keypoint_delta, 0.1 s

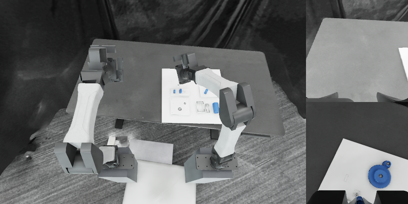R 152 804 561, -20 78 59, 95 0 33, 9. L -193 641 476, 2 66 75, 100 1 -3, 74. Camera 871, -1 88 47, 100 1 0

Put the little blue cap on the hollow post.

R496508500509499503491499497 L500500500504500500495500500
